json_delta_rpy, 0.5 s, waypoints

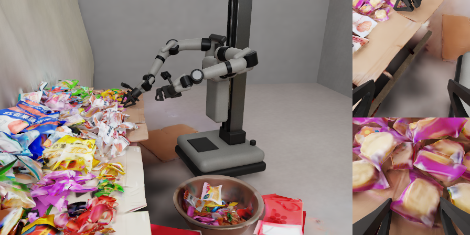R 591 -90 19, 78 11 -61, 13 -99 -1, 57. L 423 217 139, 29 -77 -57, -94 -35 0, 89. Camera 901 1768 613, -31 -88 -34, -94 33 0

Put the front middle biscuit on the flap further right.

{"right": {"position": {"x": -24.8, "y": -6.8, "z": 19.3}, "rotation": {"roll": -0.4, "pitch": 0.4, "yaw": -0.1}, "grip": 0.59}, "left": {"position": {"x": -0.1, "y": 0.2, "z": 0.1}, "rotation": {"roll": -0.1, "pitch": 0.0, "yaw": 0.0}}}
